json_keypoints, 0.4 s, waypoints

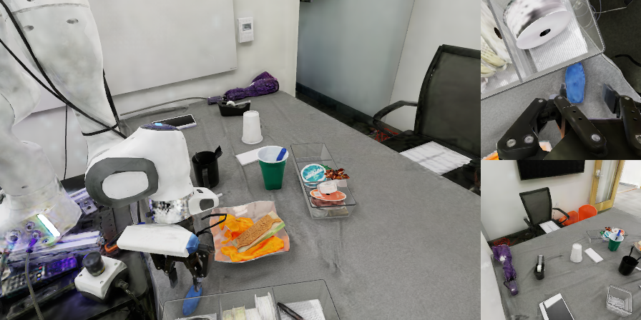R 264 -344 47, -11 -27 -96, -74 67 -10, 50. Camera 242 -737 606, 33 76 -56, 90 -44 -6
{"arm": {"points": [277.5, -311.9, 162.1, 290.1, -367.5, 50.8, 238.2, -320.4, 43.7]}}

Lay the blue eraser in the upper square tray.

{"arm": {"points": [274.7, -321.4, 129.2, 290.1, -375.9, 17.8, 235.6, -332.2, 11.0]}}
